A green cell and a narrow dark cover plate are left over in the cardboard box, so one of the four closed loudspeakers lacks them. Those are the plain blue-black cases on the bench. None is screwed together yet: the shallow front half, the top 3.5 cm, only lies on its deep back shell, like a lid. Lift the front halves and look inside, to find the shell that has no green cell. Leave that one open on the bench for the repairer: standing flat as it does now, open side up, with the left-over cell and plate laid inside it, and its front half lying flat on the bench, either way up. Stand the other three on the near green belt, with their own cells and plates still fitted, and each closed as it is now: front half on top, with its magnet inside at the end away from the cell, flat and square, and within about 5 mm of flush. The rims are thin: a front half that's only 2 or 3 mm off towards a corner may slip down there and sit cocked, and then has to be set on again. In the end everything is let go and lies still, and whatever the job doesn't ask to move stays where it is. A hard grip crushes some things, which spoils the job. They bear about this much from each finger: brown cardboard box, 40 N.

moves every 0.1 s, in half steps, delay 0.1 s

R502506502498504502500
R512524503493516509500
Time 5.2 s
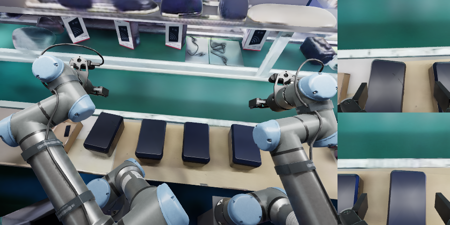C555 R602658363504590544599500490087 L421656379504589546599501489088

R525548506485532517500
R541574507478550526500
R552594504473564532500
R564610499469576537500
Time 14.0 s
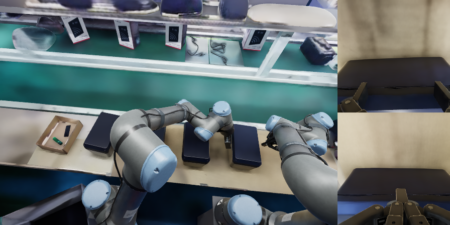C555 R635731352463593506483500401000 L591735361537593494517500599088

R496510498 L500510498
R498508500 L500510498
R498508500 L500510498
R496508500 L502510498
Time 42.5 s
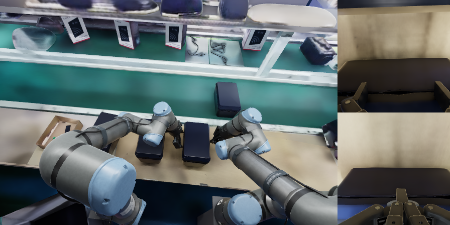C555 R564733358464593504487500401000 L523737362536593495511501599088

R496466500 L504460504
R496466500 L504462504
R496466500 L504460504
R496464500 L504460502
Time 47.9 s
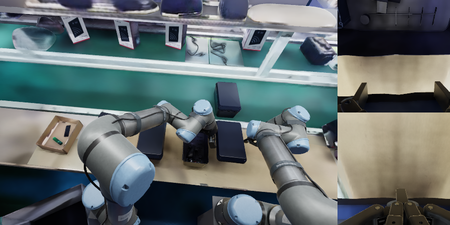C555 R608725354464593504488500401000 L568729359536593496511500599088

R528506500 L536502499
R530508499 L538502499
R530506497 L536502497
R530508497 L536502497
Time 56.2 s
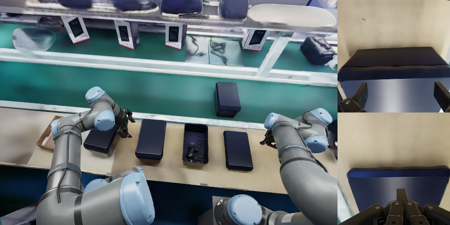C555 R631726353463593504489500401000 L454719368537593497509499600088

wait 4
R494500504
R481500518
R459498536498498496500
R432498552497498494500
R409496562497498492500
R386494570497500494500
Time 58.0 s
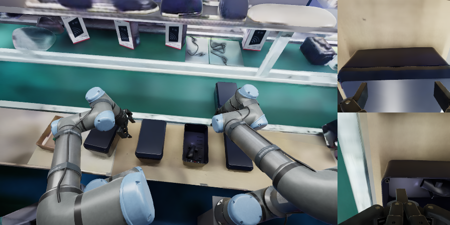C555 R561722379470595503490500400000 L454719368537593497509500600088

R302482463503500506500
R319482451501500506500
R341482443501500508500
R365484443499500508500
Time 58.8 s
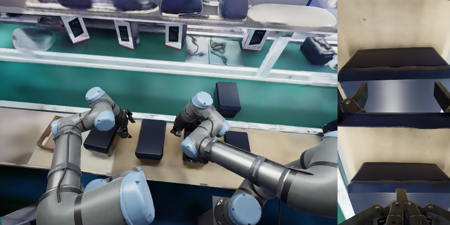C555 R507716364464593504491500400000 L454719368537593497509500600088

R496500494
hold
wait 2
R498512500 L502510498
R496522500 L504522498
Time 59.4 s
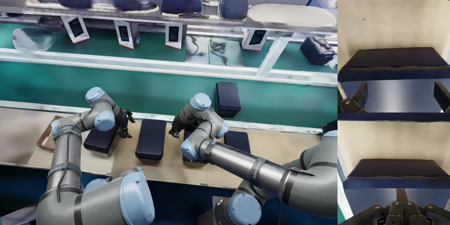C555 R505716363463593504490500400000 L454719368537593497509500600088

R496532500 L504532498
R496532498 L504534498
R496532498 L504532498
R494532501 L504532498
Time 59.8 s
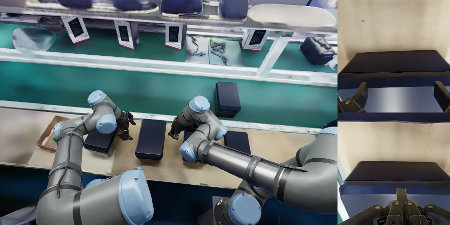C555 R505721363463593504490500400000 L455725367537593497509500600088

R496522500 L502520500
R496524500 L504522500
R496526500 L504524502
R496534500 L506532499
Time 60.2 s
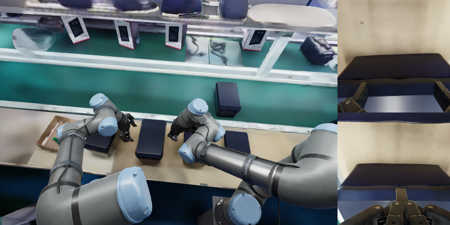C555 R504725363463593504490500400000 L455729367537593497509500600088

R496534500 L506532501
R496534498 L506532499
R494534501 L506532501
R494534501 L506530499
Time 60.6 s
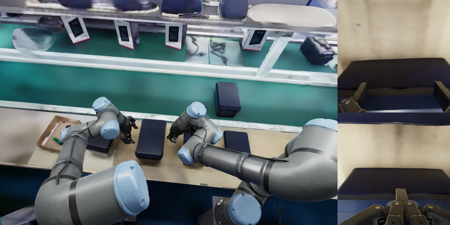C555 R503731363463593504490500400000 L456735367537593497509500600088

R496534500 L506530501
R496534498498502500500 L504532500
R498532498 L504530502500498500500
R496532500 L504530500
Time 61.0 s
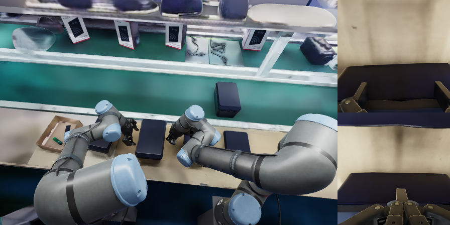C555 R502737363463593504490500401000 L457741367537593497509500600088

R494532501 L506530501
R494528501 L506526499
R492522499 L508520501
R492518499 L510514499
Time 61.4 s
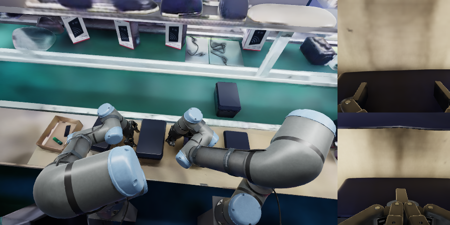C555 R501742363463593504489500401000 L458746367537593497508500600088

R490512501 L512510501
R490506501 L512504499
R490500501 L510500501
R490500501 L508498499
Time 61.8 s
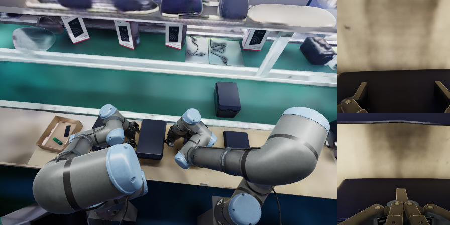C555 R499744363463593504489500401000 L460748367537593497508500600088

R492498501 L506498501
R494498501 L504498502
R494492501 L504494502
R494488501 L504490502
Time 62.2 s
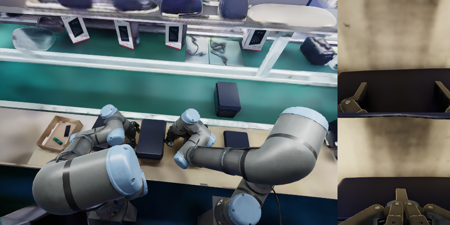C555 R499744364463593504489500401000 L461748366537593497508500600088

R494476501 L504478502
R494468501 L502470502
R494462501 L502464502
R494462501 L502464502
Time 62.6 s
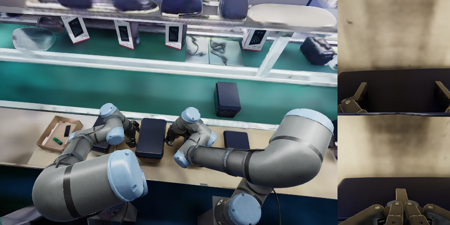C555 R499740363464593503489499401000 L461744366537593497508500600088

R494462501 L502464504
R494460501 L502464504
R494462501 L502464504
R494474501 L502476502
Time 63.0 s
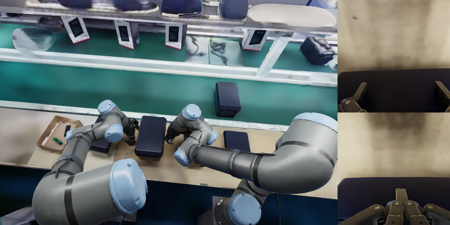C555 R499734363464593503489499401000 L461738366537593497508500600088

R494486501 L504488502
R494494501 L504498502
R494494501 L504498502
R494494501 L502498502
R494494501
R494494501 L502498502
R494494501 L502498502
R494494501 L502498502
R494494501 L502498502
R494494501 L504498502
R494494501 L504498502
R494494501 L502498502
R494494501 L502498502
R497494512 L507498513
R500496524 L510498525
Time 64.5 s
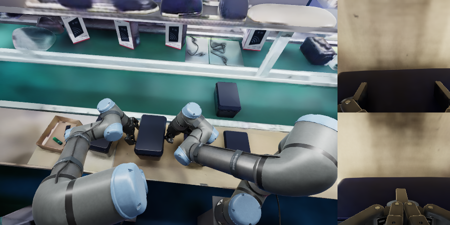C555 R499732364464593504489500401000 L461736367537593497508500600088

R505496534 L513496535
R505496532 L513496533
R505496532 L515496533
R505496532 L515498533
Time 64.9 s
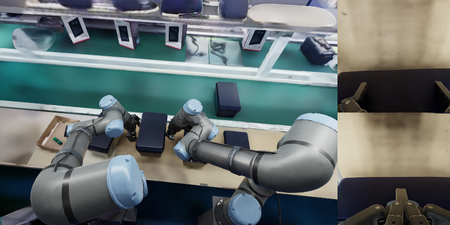C555 R501732369463593504489500401000 L462736372537593497508500600088

R505496532 L515498535
R503496530 L513498533
R503498530 L513496533
R503498532 L513496533
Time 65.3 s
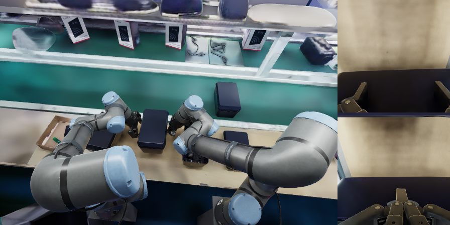C555 R502732374464593504489500401000 L464736377537593497508500600088

R505496532 L515496533
R505496532 L515498533
R505496532 L515498533
R505498534 L515498535
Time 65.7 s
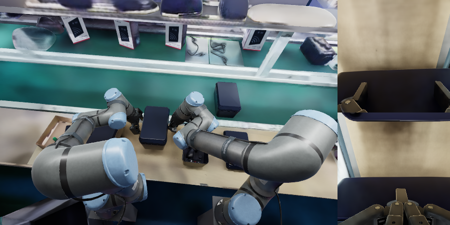C555 R504732380464593504489500401000 L466736383537593497508500600088

R505496532 L515496535
R505496530 L515496533
R503496530 L515496531
R503498532 L515496533
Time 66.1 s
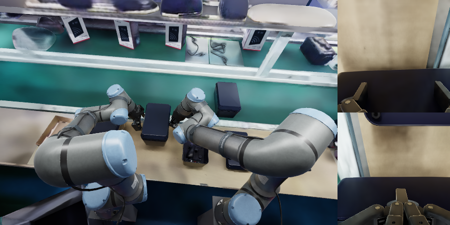C555 R506732386464593504489500401000 L467736389537593497508500600088

R503498532 L515496535
R505496532 L515498535
R505496532 L515498533
R503496532 L515496533
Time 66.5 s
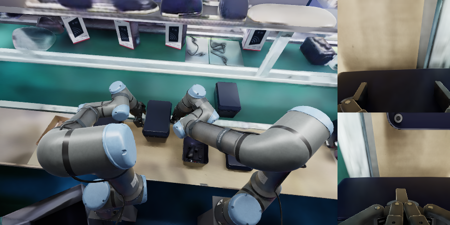C555 R508732391464593504489500401000 L469736394537593497508500600088

R503498532 L515496533
R503498532 L515496533
R505498532 L515498533
R505496532 L517496533
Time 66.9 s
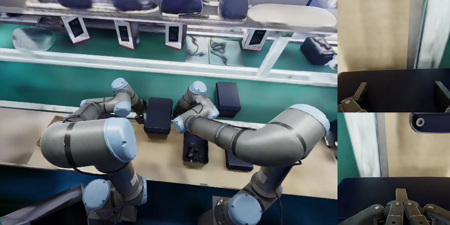C555 R509732397464593504489500401000 L471736400537593497508500600088

R505496532 L517498533
R503496532 L515496533
R503498532 L515498533
R503498532 L517496533
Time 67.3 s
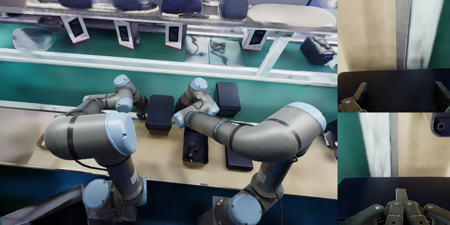C555 R511732403464593504489500401000 L472736406537593497508500600088

R505498532 L517498533
R503496530 L517496533
R503496530 L517496531
R503496530 L517496533
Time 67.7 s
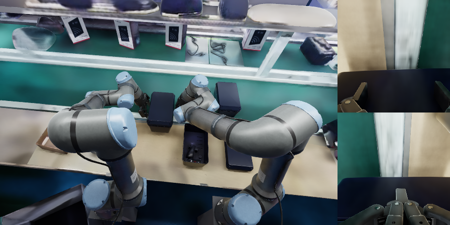C555 R513732408464593504489500401000 L474736411537593497508500600088

R503498532 L517496533
R503498532 L517498533
R503498532 L517496533
R503496532 L517496533
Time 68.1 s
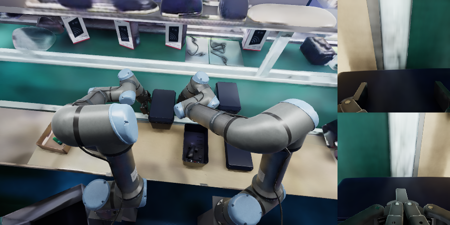C555 R514732414464593504489500401000 L476736417537593497508500600088

R503496532 L517496533
R503498530 L517498531
R503498530 L517498531
R503498530 L517496533
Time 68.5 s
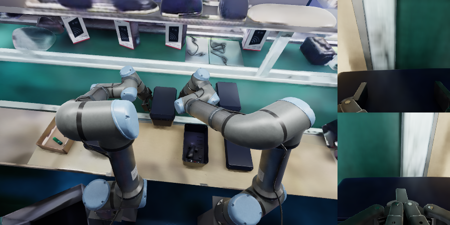C555 R516732420464593504489500401000 L478736423537593497508500600088

R503496532 L517496533
R503496532 L517496533
R503498532 L517498533
R503498532 L517496533
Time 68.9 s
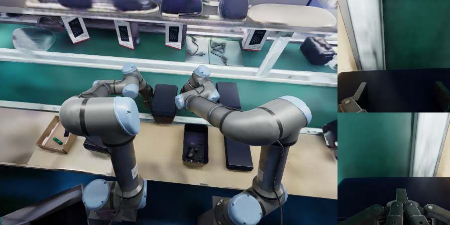C555 R518732425464593504489500401000 L479736428537593497508500600088

R503498532 L519498533
R503496530 L517496531
R503498530 L519498531
R503498530 L517496531
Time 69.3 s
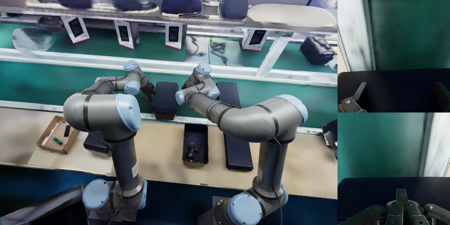C555 R520732431464593504489500401000 L481736434537593497508500600088

R503498532 L519496533
R503498532 L519496533
R503498532 L519496533
R503498530 L519498533
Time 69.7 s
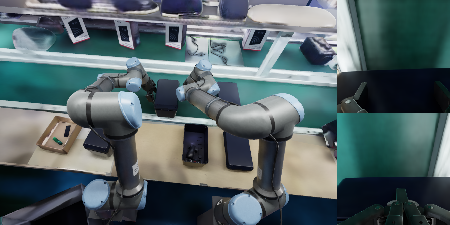C555 R521732437464593504489500401000 L483736440537593497508500600088

R503498530 L519496533
R503498530 L517496531
R501498530 L517496531
R503498530 L517498531
